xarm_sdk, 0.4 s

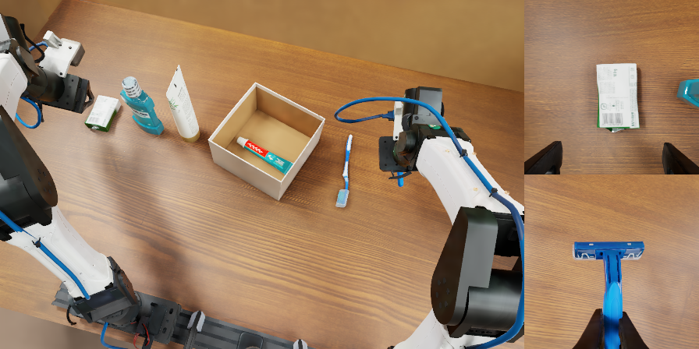R 435 -204 90, 42 -8 -91, 21 -96 18, 10. L 367 491 142, 47 7 -88, 3 -100 -6, 66. Camera -17 -22 823, 41 11 -90, 27 -96 1
right.set_servo_cartesian([435.4, -203.7, 90.5, 168.6, -22.5, 16.5])
right.set_gripper_position(86)
left.set_servo_cartesian([367.0, 490.8, 141.9, -175.8, -28.0, 0.0])
left.set_gripper_position(576)

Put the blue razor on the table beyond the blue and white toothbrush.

right.set_servo_cartesian([435.1, -251.0, 63.9, 167.4, -22.6, 6.4])
right.set_gripper_position(0)
left.set_servo_cartesian([367.8, 492.6, 142.8, -175.4, -27.9, 0.0])
